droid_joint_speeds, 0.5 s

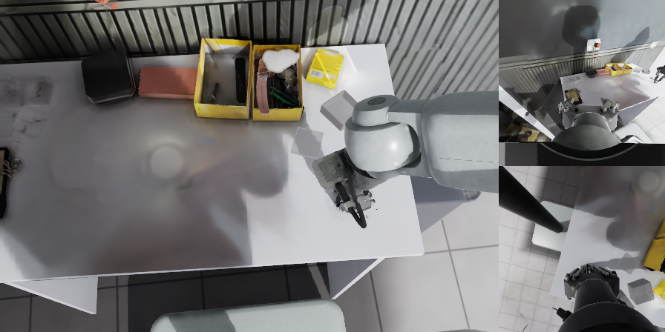R joints 63 50 -117 116 42 -31 -43, 374 -185 18, 0 1 -100, 95 32 0, 14. L joints 133 -48 -112 -122 -52 35 49, 297 449 200, 75 -32 -58, -38 -93 2, 89. Camera 112 4 915, 36 -3 -93, -9 -100 0

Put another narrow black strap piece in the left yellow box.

[0.03, 0.05, -0.06, 0.00, 0.04, 0.05, 0.05, 0.92, 0.00, 0.00, 0.00, 0.00, 0.00, 0.00, 0.00, 0.00]
